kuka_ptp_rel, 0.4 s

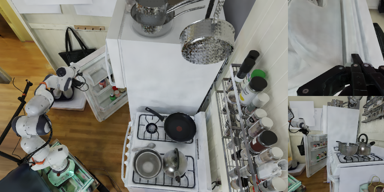R joints 66 5 -33 -114 13 154 -15, 590 396 203, 46 37 -81, -62 78 1, 0. Camera 163 -715 1517, 41 34 -85, 65 -76 0

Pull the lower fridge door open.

PTP_REL {A1 -2.04, A2 9.19, A3 4.85, A4 10.58, A5 6.43, A6 1.13, A7 -3.63}
